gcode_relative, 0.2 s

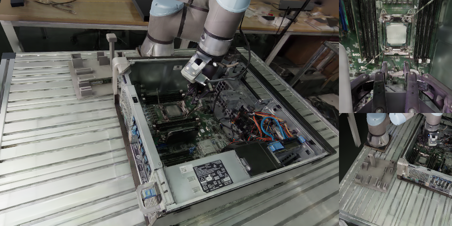R 341 -9 89, 0 0 -100, -100 1 0, 30. Camera 699 -318 486, -56 38 -73, 36 91 20

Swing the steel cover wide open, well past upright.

G91 G1 X0.1 Y1.7 Z-0.8 A0.0 B0.0 C0.0 S30.2
